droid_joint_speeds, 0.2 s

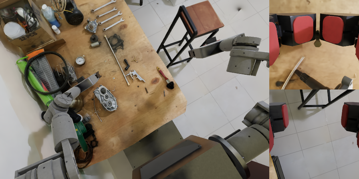R joints 53 65 121 102 110 -63 -118, 439 -497 227, 26 -30 -92, -23 -94 24, 106. L joints -41 107 100 -78 -48 -36 -157, 658 163 45, 39 -21 -90, -4 -98 21, 2. Camera 292 40 1056, 15 -9 -98, -49 -87 1

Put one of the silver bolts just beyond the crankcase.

[0.00, 0.00, 0.00, 0.00, 0.00, 0.00, 0.00, 0.00, -0.02, 0.01, -0.02, -0.05, -0.06, 0.06, 0.04, 1.00]
